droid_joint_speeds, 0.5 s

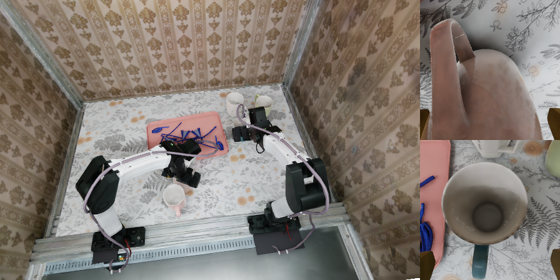R joints 6 81 51 -21 0 1, 369 -254 119, 62 8 -78, 12 -99 -1, 92. L joints -56 102 72 -57 -1 -26, 199 45 59, 3 -3 -100, -45 -89 1, 93. Camera -192 -49 961, 54 -4 -84, -10 -100 -2

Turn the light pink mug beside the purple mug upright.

[0.00, -0.06, 0.13, -0.21, -0.23, 0.31, 0.00, -0.01, 0.00, 0.00, -0.02, -0.02, 0.01, 0.64]
